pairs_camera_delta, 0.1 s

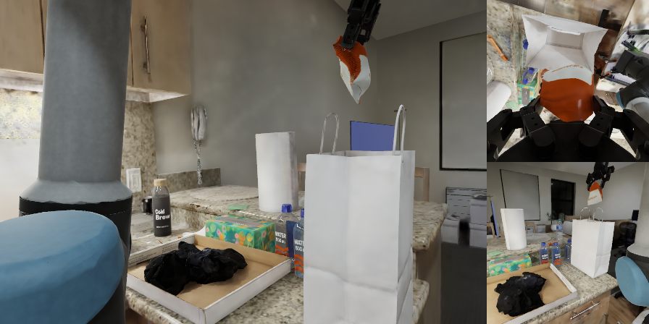R 196 -205 535, -30 93 20, -44 5 -90, 75. Camera 364, -3 -100 -6

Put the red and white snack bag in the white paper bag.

position x=+7 y=+4 z=-6 rotation rx=-0.2 ry=-0.2 rz=+0.2 grip=-1
